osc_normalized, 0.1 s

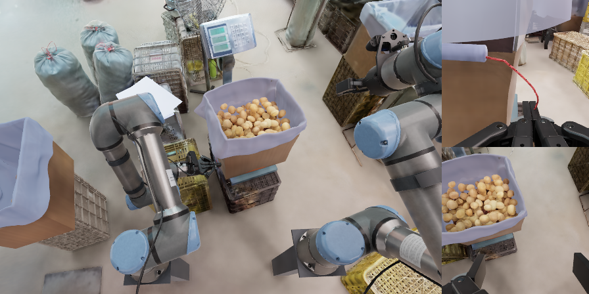R 370 -361 1202, 48 2 -88, 1 -100 -2, 88. L 439 44 624, 23 -92 -31, -96 -28 9, 2. Camera -110 25 1754, 50 0 -87, -4 -100 -3

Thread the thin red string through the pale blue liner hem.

[0.000, 0.000, 0.000, 0.000, 0.000, 0.000, -1.00, 0.000, 0.000, 0.000, 0.000, 0.000, 0.000, 0.99]
